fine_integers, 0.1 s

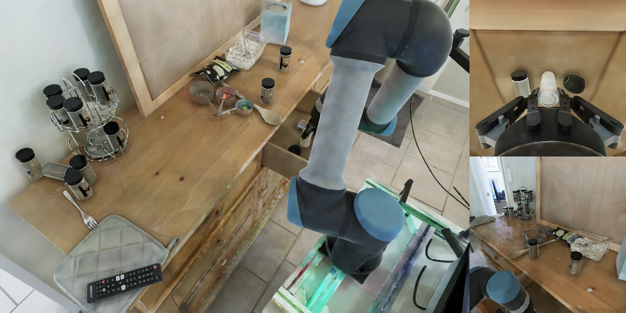R 384 -360 113, 26 5 -96, -17 99 0, 38. Camera 3 480 1054, 42 -46 -78, -73 -68 0
38389,-35977,11263,-2470,28657,356,3807

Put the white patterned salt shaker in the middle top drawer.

38994,-35937,10672,-2520,28642,321,589
